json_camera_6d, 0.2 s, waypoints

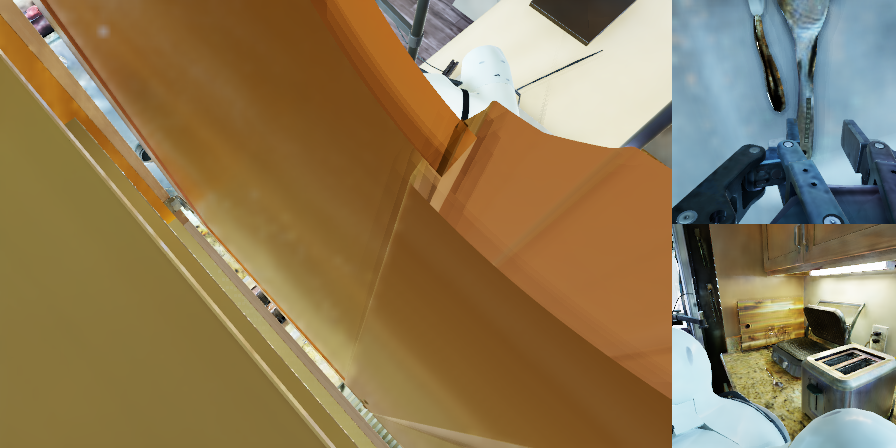R -448 -199 1533, -15 47 87, -39 -84 38, 37. Camera 1484, 0 -35 -93
{"arm": {"position": [-0.448, -0.199, 1.533], "rotation": [-0.908, 0.280, -0.311, -0.389, -0.838, 0.383], "gripper": 0.037}}

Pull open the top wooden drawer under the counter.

{"arm": {"position": [-0.470, -0.203, 1.517], "rotation": [-0.851, 0.324, -0.413, -0.462, -0.835, 0.298], "gripper": 0.037}}
